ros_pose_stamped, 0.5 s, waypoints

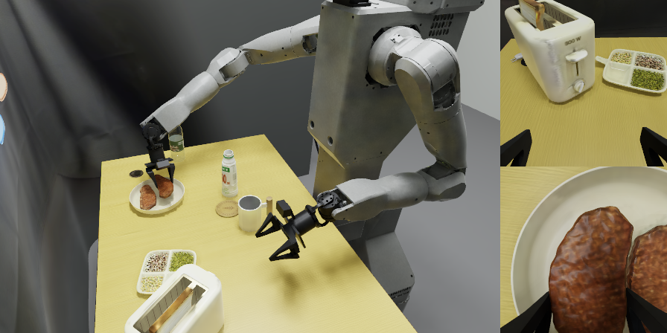R 659 -258 59, -6 40 -91, 99 14 0, 59. L 437 265 161, 93 5 -37, 4 -100 -4, 89. Camera 691 841 854, -28 -78 -56, -94 34 0
right_pose: {position: {x: 0.6585, y: -0.2584, z: 0.0586}, orientation: {x: -0.643, y: -0.737, z: -0.135, w: 0.158}}
right_gripper: {position: 0.0585}
left_pose: {position: {x: 0.4374, y: 0.2650, z: 0.1610}, orientation: {x: -0.827, y: -0.004, z: -0.562, w: 0.026}}
left_gripper: {position: 0.0892}

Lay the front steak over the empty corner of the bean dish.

right_pose: {position: {x: 0.6597, y: -0.2630, z: 0.0662}, orientation: {x: -0.647, y: -0.733, z: -0.138, w: 0.156}}
right_gripper: {position: 0.0513}
left_pose: {position: {x: 0.4364, y: 0.2640, z: 0.1629}, orientation: {x: -0.827, y: -0.004, z: -0.562, w: 0.026}}
